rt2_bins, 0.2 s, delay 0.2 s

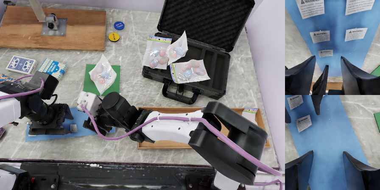R 215 115 20, 21 80 -56, 97 -25 0, 53. L 192 199 32, -1 -8 -100, 100 0 -1, 46. Camera 13 4 707, 41 -9 -91, 0 -100 9

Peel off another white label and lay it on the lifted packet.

0 128 128 128 128 128 128 102 126 122 121 128 128 127 119
